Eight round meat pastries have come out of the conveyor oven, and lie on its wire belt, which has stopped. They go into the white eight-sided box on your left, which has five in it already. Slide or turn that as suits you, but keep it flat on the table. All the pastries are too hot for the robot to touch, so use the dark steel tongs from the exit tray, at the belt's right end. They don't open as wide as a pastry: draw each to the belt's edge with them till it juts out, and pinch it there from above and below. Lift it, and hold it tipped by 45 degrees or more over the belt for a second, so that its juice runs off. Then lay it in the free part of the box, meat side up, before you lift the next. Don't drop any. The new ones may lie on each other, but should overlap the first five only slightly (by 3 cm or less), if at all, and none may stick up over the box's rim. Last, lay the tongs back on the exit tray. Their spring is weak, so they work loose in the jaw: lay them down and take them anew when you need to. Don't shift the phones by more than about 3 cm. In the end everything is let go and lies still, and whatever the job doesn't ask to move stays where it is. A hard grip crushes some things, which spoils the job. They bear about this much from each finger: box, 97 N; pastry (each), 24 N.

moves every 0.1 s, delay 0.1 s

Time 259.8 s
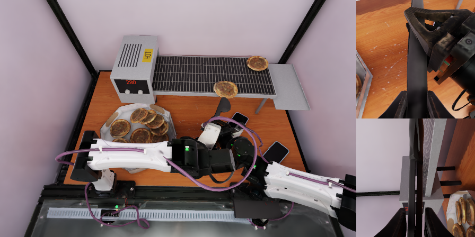C559 R529656345461506592500600494020 L523656316531567567592497461018

R503501502501500502535 L501499499
R504502502501501502532 L502499499
R505503503501502502510 L502500498
R505501504502501502500 L504500500
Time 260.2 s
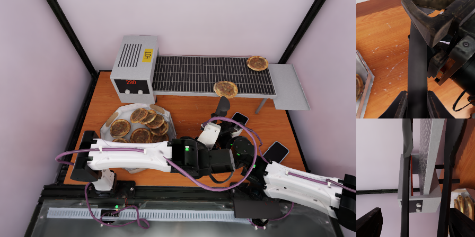C559 R528656345460507591501600493063 L522656317530567568592498461018

R504500506502500503500 L507500502
R508499512503500504500 L510501509
R511499517503501504500 L513503515498502499500
R512501519503502503495 L514510516
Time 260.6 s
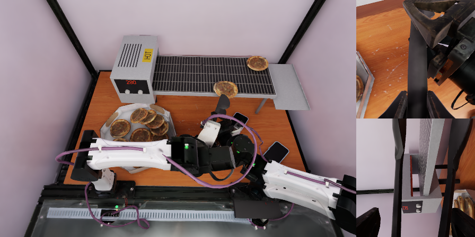C559 R529657347459506591500600493065 L522654319530566569593497463018

R510502515503501503495 L515516514498503500500
R506501508504500503490 L514517508499503501500
R505501505504499503490 L513519505499503501500
R504502504503499502490 L511521503499503502500
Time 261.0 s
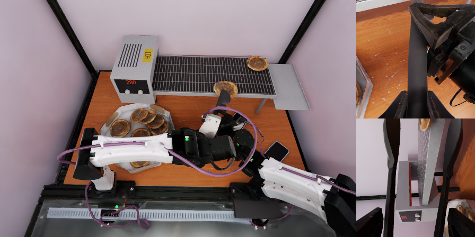C559 R532658353462507592500600493057 L524654324531566569593495463018

R504502504503499502490 L510522503498503502500
R504502503503499502493 L510521503498503502500
R504501503503500501500 L510519504498503502500
R506501503 L511517504
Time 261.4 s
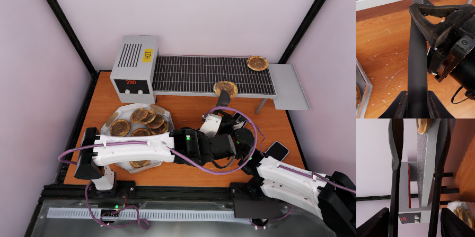C559 R533659355461507592500600492046 L525656325530566569593496463018

R506500503 L510516504
R505499502503501501500 L509515502
R504498500503501501500 L508514500
R503498498503501501500 L507513499
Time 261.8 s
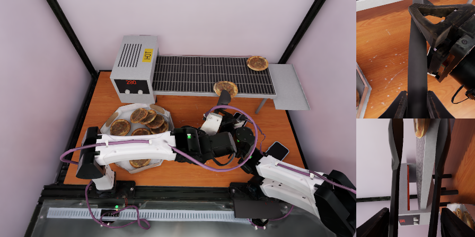C559 R534660356461507592500600492046 L525657326530566568593496463018

R503498498503501501500 L507513499
R503498498503501501500 L507513499
R502498498503500501500 L506511499
R502497498503500502500 L505507499
